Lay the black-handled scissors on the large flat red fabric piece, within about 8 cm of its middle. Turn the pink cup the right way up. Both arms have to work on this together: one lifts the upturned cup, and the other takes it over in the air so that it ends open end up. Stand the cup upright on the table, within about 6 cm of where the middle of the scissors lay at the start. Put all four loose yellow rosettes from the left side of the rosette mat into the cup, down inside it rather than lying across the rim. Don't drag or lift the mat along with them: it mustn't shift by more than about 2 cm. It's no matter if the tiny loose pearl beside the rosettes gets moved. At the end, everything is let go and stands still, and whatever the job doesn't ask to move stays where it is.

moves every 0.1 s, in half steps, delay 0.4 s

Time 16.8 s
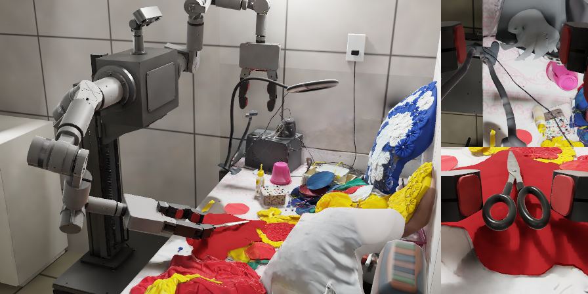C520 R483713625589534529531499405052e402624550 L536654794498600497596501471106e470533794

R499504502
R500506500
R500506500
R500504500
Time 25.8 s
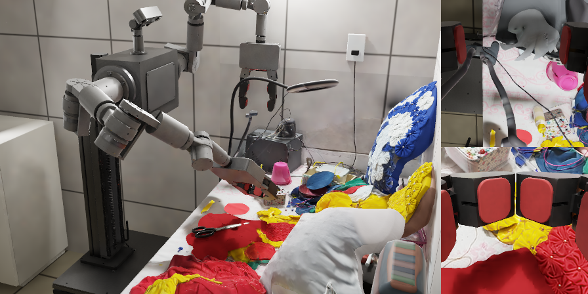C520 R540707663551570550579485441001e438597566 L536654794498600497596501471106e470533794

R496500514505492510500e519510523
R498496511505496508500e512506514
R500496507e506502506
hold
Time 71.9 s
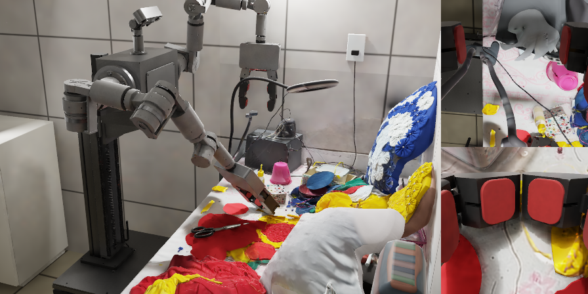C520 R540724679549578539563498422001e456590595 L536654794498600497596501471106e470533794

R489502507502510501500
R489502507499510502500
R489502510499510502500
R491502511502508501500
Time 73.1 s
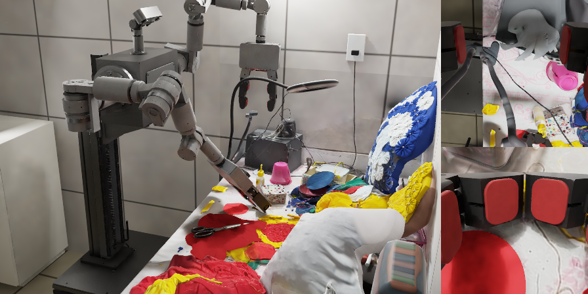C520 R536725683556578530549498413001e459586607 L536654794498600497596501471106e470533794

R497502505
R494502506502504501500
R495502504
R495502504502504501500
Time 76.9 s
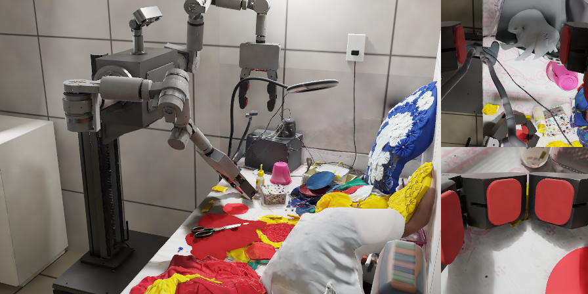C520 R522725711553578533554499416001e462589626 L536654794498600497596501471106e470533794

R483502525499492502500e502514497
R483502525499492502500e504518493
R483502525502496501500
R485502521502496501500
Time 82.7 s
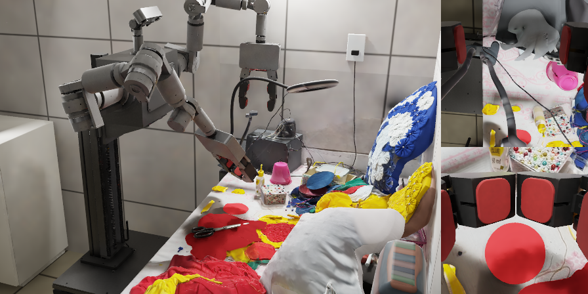C520 R521698690546579541567499426001e447565598 L536654794498600497596501471106e470533794

R506496506501498498500e503506495
R523484523506494494500e506516490
R548470541511490493500e510528483
R567460543515488490500e512538477
R578458533515486490500e513548471
R585468510512486488500e512556468
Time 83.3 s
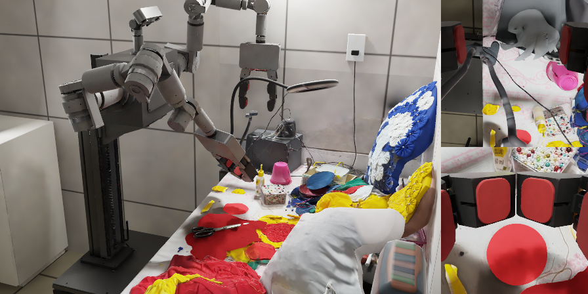C520 R521697692546578543569500427001e447566597 L536654794498600497596501471106e470533794

R590482479508490491500e511566462
R586510440501492494500e508572460
R577546392492494498500e505576461
R561570364491500504500e500572465
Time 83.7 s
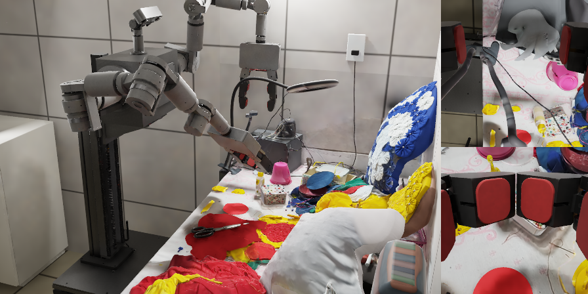C520 R536689699547570554575501434001e450574592 L536654794498600497596501471106e470533794

R536588356488502509500e497566470
R516596350486504512500e495560474
R499592359487506513500e494550480
R490576389490506513500e493536484
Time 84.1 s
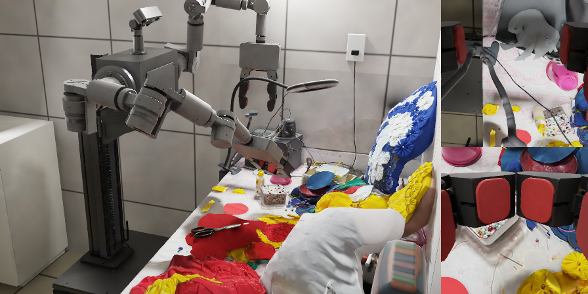C520 R554693684547568556578498437001e451588585 L536654794498600497596501471106e470533794

R488548434495504509500e496522491
R494518475e498508496
R499502497
hold
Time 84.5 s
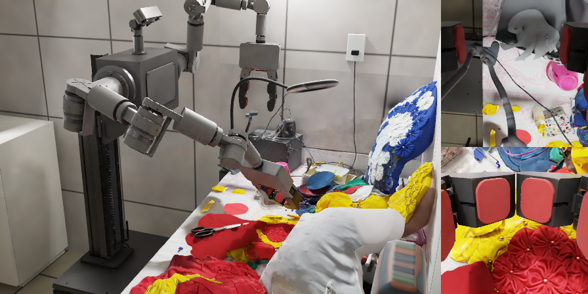C520 R557711654543577548576499434001e450599580 L536654794498600497596501471106e470533794

hold
hold
hold
R488502500e496496495
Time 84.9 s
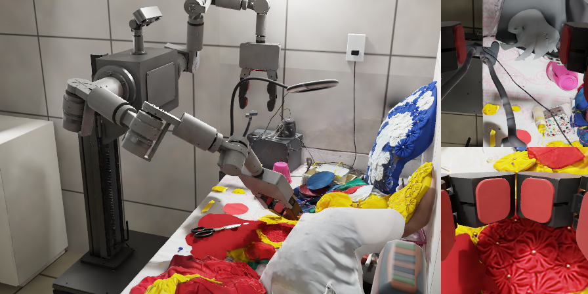C520 R556715648541578546575500433001e449601578 L536654794498600497596501471106e470533794

R463506503497496501500e485490479
R435506507497492501500e471488464
R421504511500492500500e461486456
R428498510501492498500e462486458
R451496508e474490473
R480498502e488496488
hold
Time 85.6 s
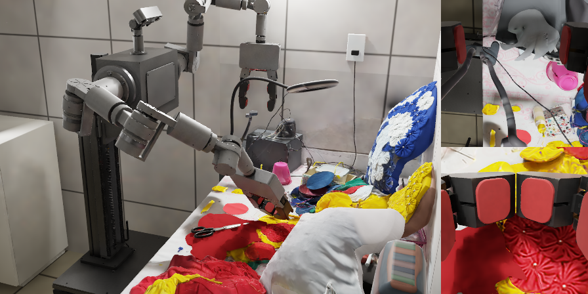C520 R546716651539579548578500437001e446600574 L536654794498600497596501471106e470533794

hold
hold
hold
R509502508
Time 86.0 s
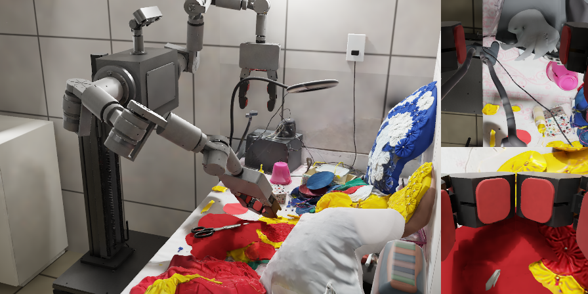C520 R537716653538579549579500439001e441598569 L536654794498600497596501471106e470533794

R515504518
R516504524
R518504525
R516506519e521494527
R515506521e522492530
R517504522
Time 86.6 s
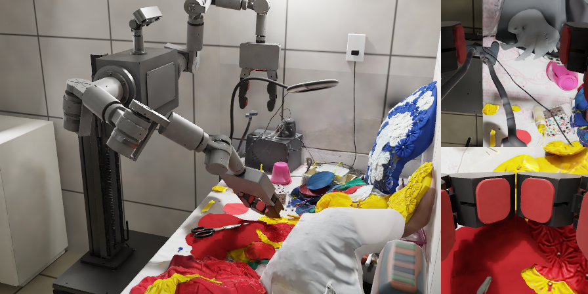C520 R540716654539579548579499439001e443598571 L536654794498600497596501471106e470533794

R518502520
R515504518
R511504516
R510504515
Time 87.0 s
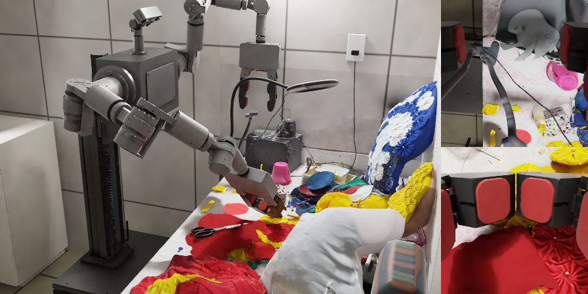C520 R543718659538579549579500439001e447598576 L536654794498600497596501471106e470533794

R511504513
R509502512
R506502509e510492515
R505504508e510494515
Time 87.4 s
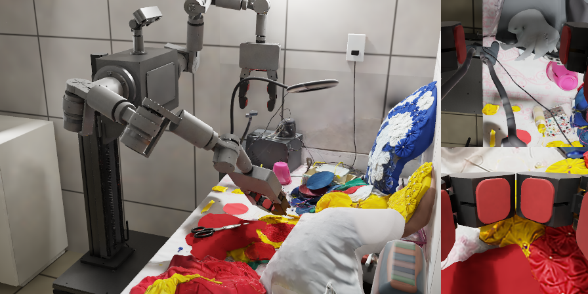C520 R547718662539579548579499439001e450599579 L536654794498600497596501471106e470533794

R505504508
R506504509
R506506506
R504504505
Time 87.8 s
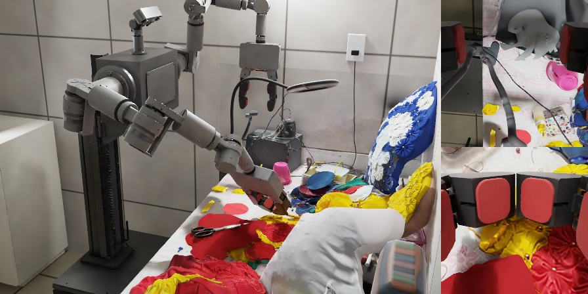C520 R547720664538579549579500439001e452599582 L536654794498600497596501471106e470533794

R502502504
R502504504
R501506503
R501506503
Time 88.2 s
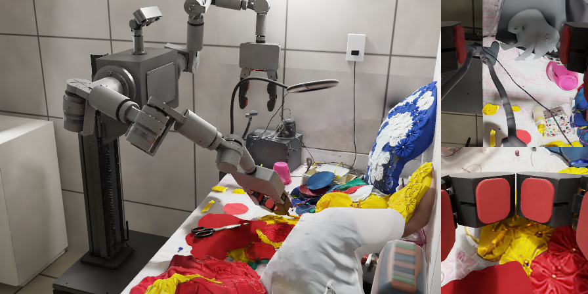C520 R549720665538579548579499439001e453599584 L536654794498600497596501471106e470533794

R501504503
R502504501
R502504501
R502504501
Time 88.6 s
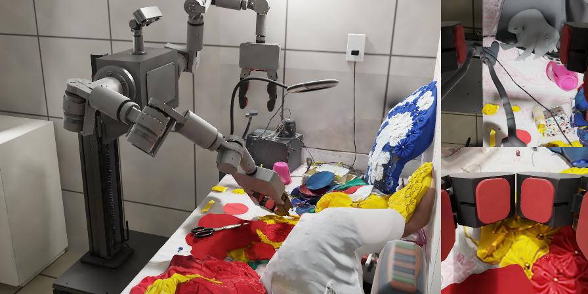C520 R549721666538579548579499439001e453600585 L536654794498600497596501471106e470533794

R500504500
R499504502
R499506502e504496509
R500506500
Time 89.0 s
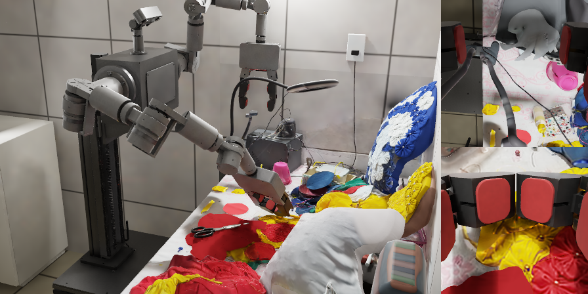C520 R550721666538579549579499439001e453601585 L536654794498600497596501471106e470533794

R502504501
R502504501
R500506500
R500504500
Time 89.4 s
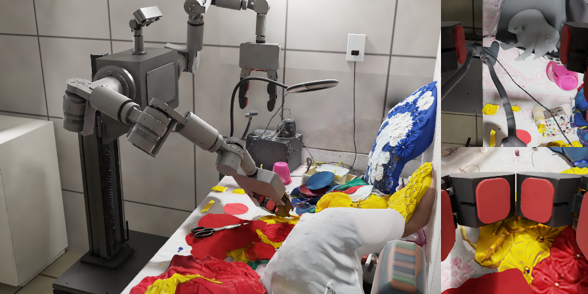C520 R550722666539578549579500438001e454601586 L536654794498600497596501471106e470533794

hold
hold
hold
hold
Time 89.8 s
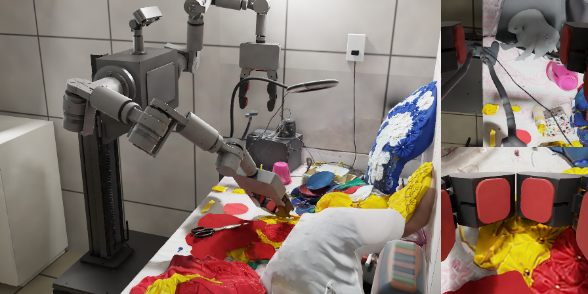C520 R551723667539578549579499438001e454601586 L536654794498600497596501471106e470533794

R500502500
R498506499
R500504500
hold
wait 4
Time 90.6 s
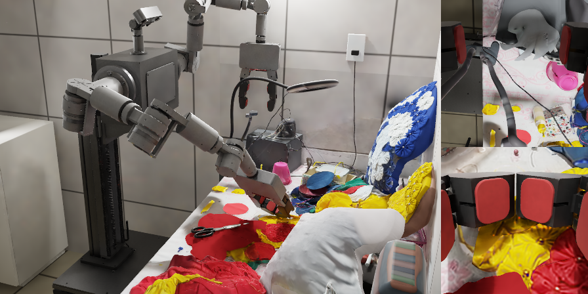C520 R551723667539578549579499438001e454602586 L536654794498600497596501471106e470533794

R498502499
R498504499
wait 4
R499502509
R499502518
R499502518
R497502517
R495502516
R494502513
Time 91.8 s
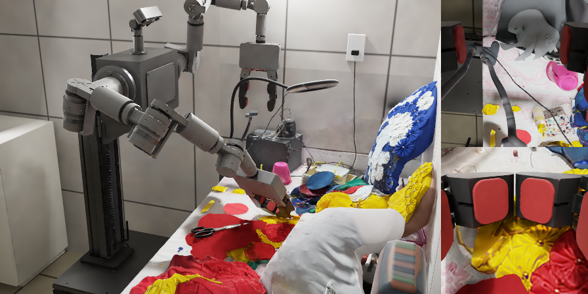C520 R551723667539578549579499438001e454602587 L536654794498600497596501471106e470533794

R496502511
R493500512502502501500
R494500510
R495502509
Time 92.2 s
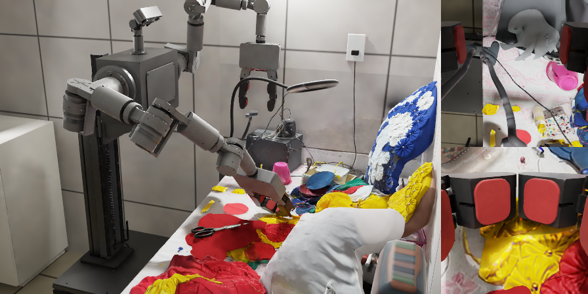C520 R551724670539578548579498438001e455602588 L536654794498600497596501471106e470533794

R496502507499502502500
R496500507
R496500507
R495502504
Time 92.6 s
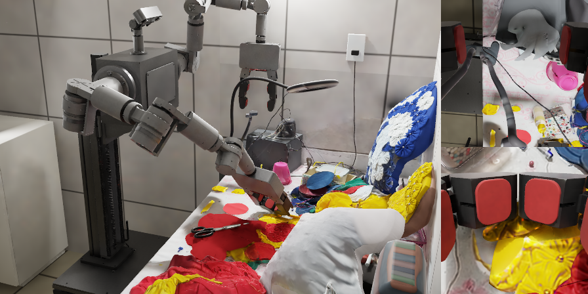C520 R550724673539578549578499438001e455601589 L536654794498600497596501471106e470533794

R496502502
R496500502
R497500505500502500500
R497502505
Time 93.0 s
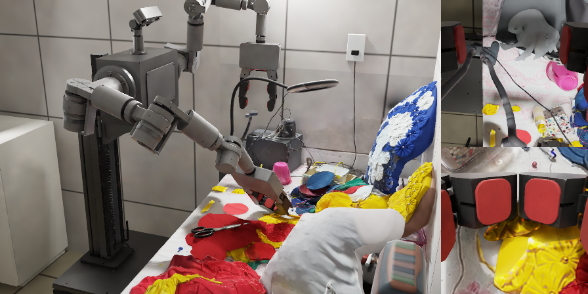C520 R549724674539578548578499437001e456600590 L536654794498600497596501471106e470533794

R497500505
R497500505
R495502504
R495502504
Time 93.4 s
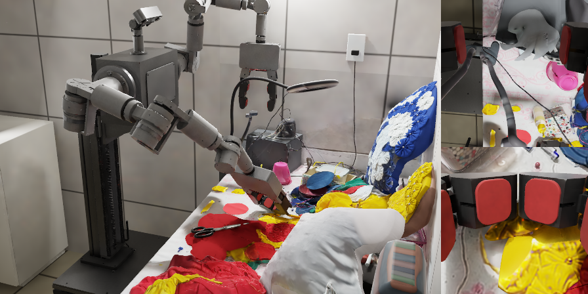C520 R549724675540578548578499437001e456600590 L536654794498600497596501471106e470533794

R497500505500502500500
R497500505
R495500504
hold
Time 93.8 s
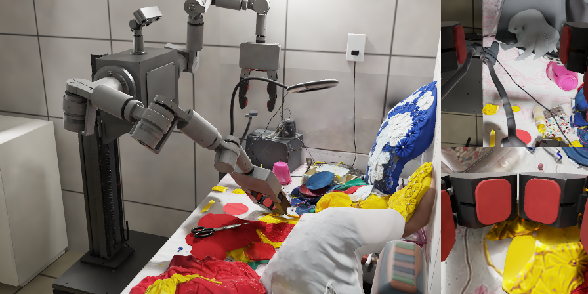C520 R549724675540578548578499437001e456600590 L536654794498600497596501471106e470533794

hold
hold
hold
hold
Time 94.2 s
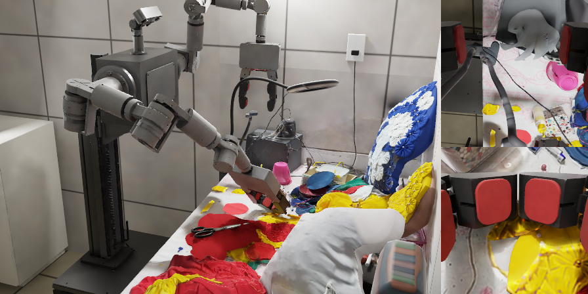C520 R548724676540578547577499436001e456599590 L536654794498600497596501471106e470533794

R496500502500506500500
R490500505500510500500
R489500507500510500500
R490500505500508500500
R490500505500508500500
R490500505500510500500
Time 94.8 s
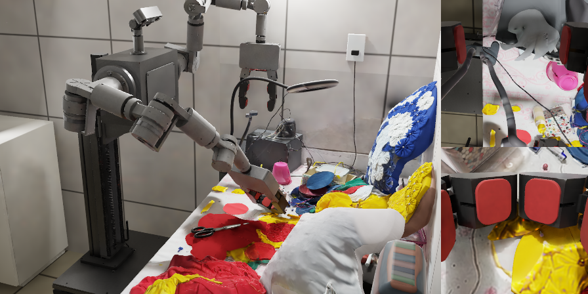C520 R547724677542578546575499434001e456598591 L536654794498600497596501471106e470533794

R490500505500510500500
R490500505500508500500
R492498505500508500500
R492500505500508500500
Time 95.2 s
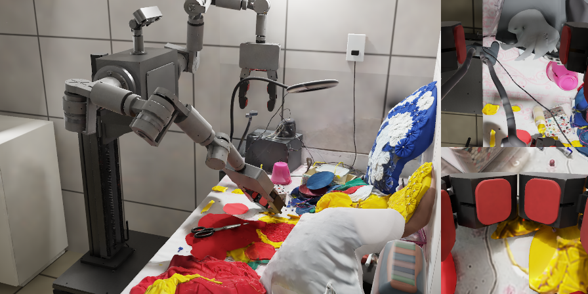C520 R545724678544578543571499429001e456594592 L536654794498600497596501471106e470533794

R492500505500510500500
R493498503500510500500
R493498503500508500500
R493500503500508500500
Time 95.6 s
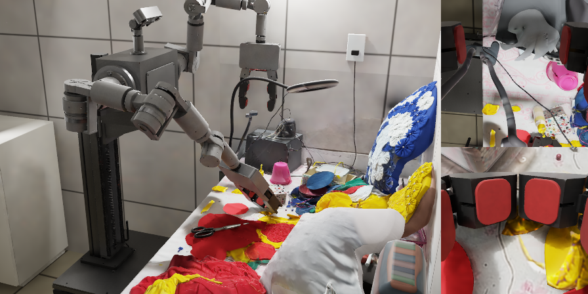C520 R543724679547578541566499425001e457591595 L536654794498600497596501471106e470533794

R493500503500510500500
R493500503498510499500
R493500503498508499500
R493498503500508500500
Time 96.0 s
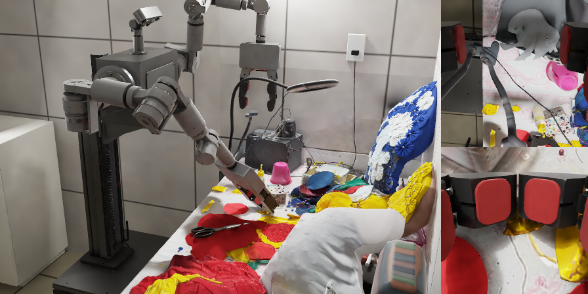C520 R541724680549578538561500421001e457588598 L536654794498600497596501471106e470533794

R492500505500510500500
R494500506500510500500
R493500508500508500500
R493500508500508500500
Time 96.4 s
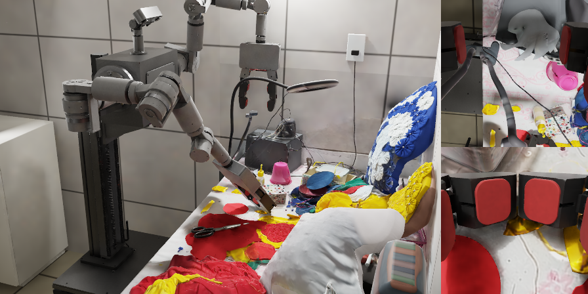C520 R539724681552579534556499417001e458585603 L536654794498600497596501471106e470533794

R495498509501508498500
R495500509500508500500
R496500507500506500500
R496500507500506500500
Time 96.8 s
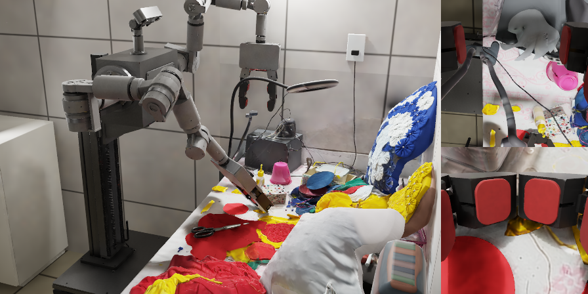C520 R538724682554578530550499413001e459583609 L536654794498600497596501471106e470533794

R497500505
R499500506500504500500
R499500506
R497500505500504500500
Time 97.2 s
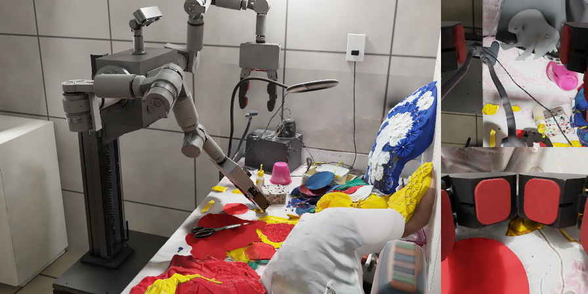C520 R537724683556578528545499411001e459582613 L536654794498600497596501471106e470533794

R497500505
R497498505500504500500
R497500505
R497500505500504500500
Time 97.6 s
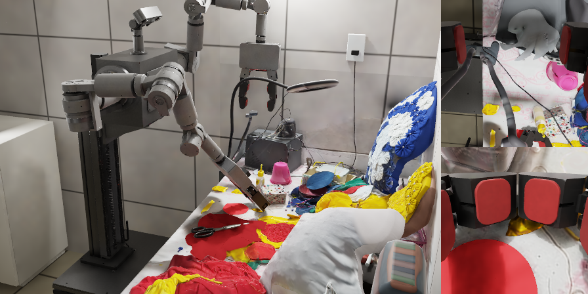C520 R536724684556578526543499410001e459582616 L536654794498600497596501471106e470533794

hold
R498500503
R498500503500504500500
R497500505
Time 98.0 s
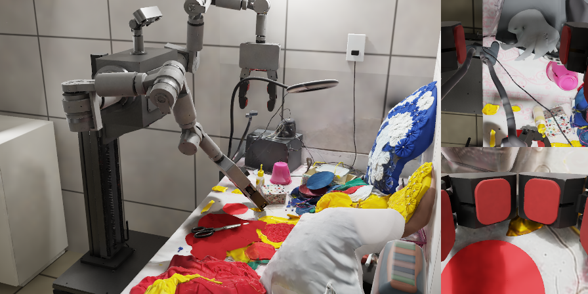C520 R536724685557578524540500408001e459581619 L536654794498600497596501471106e470533794

R497500505500504500500e503508502
R500500504e504510498
hold
hold
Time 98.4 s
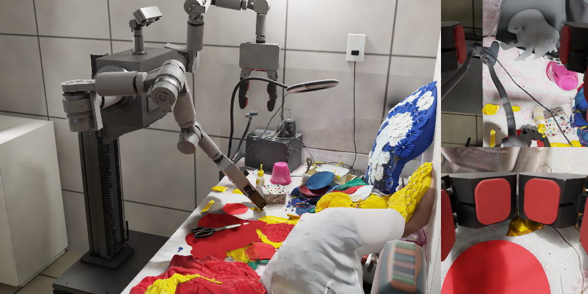C520 R535724686558578523538500407001e460581621 L536654794498600497596501471106e470533794

hold
hold
R496502511500498500500
R491502523500494500500
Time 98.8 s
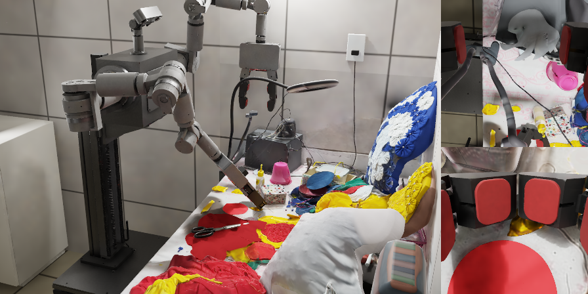C520 R535724687558578523537500407001e460582622 L536654794498600497596501471106e470533794

R491502527
R491502527500496500500
R490502529500496500500
R490502529500494500500
R490502529e504512498
R489502526500496500500e504514498
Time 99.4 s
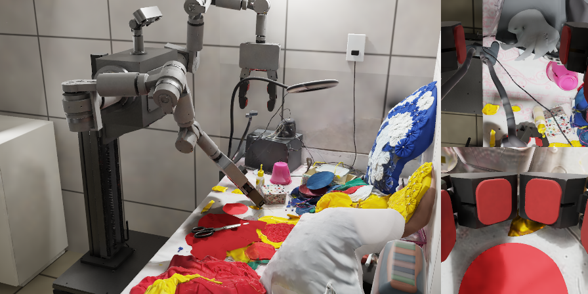C520 R534724690558578524539499408001e460582623 L536654794498600497596501471106e470533794

R484502526501496503500
R484502526499494502500
R483502525500492500500
R481502524500492500500e505514484
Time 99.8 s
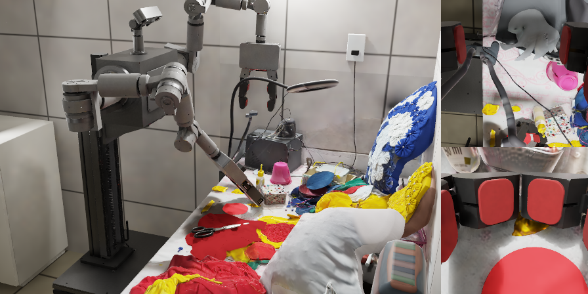C520 R532725697557578526542499409001e461584625 L536654794498600497596501471106e470533794

R478502522500490500500e504514481
R477502519502492501500
R478500517502492501500
R476500516500490500500
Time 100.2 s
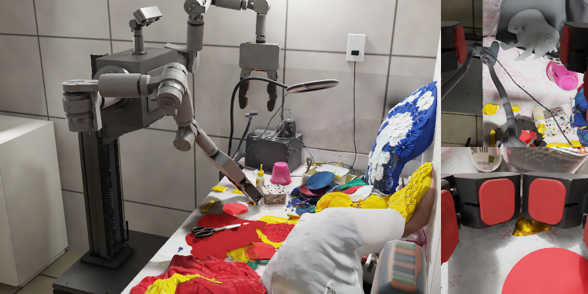C520 R530725701556578528546499411001e461584626 L536654794498600497596501471106e470533794

R476502516500490500500
R477502514499490502500
R477500512499490502500e502512478
R475502511500490500500e502516473
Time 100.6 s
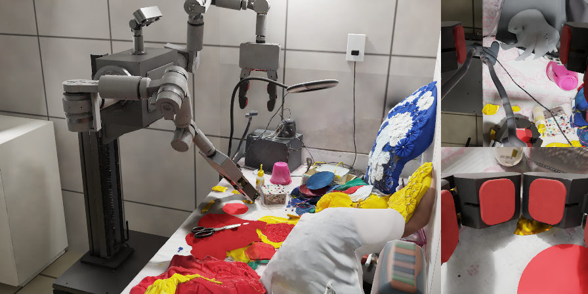C520 R525725705554578532552499415001e461586623 L536654794498600497596501471106e470533794

R476502509502492501500
R479502508502492501500
R478502510500490500500
R476500509500490500500
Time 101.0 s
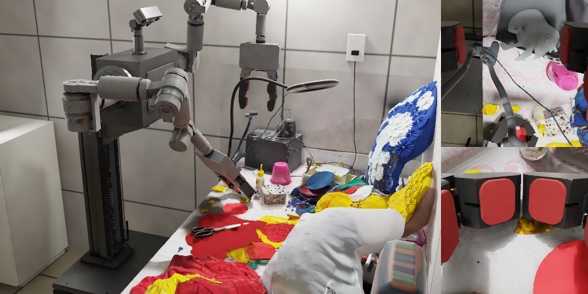C520 R520725708551578536559498419001e461587621 L536654794498600497596501471106e470533794

R477500507500490500500
R478502505500490500500
R477502507499490502500
R477502507501492503500
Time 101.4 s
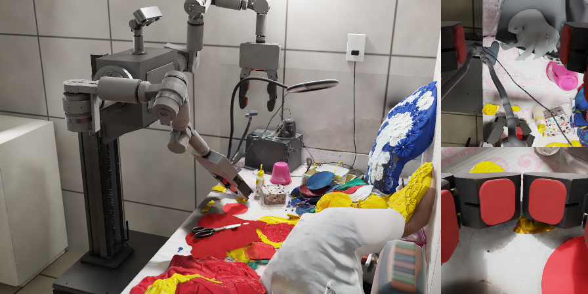C520 R517725710549578539564499423001e462588618 L536654794498600497596501471106e470533794

R477502507502492501500e500510481
R476500509500490500500
R476502509500490500500
R477502507500490500500
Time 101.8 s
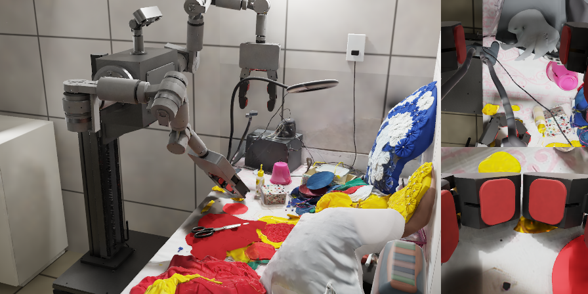C520 R512725711546578542569499428001e461589615 L536654794498600497596501471106e470533794

R477502507500490500500
R477502507499492502500
R486490503
R496476500e494478494
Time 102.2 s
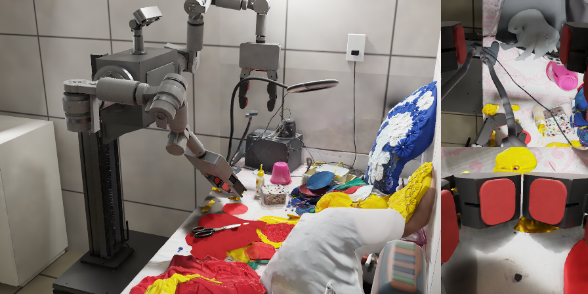C520 R508725713543578545574499433001e461589613 L536654794498600497596501471106e470533794

R500472500e492476493
R502470501
R501472498
R501472498
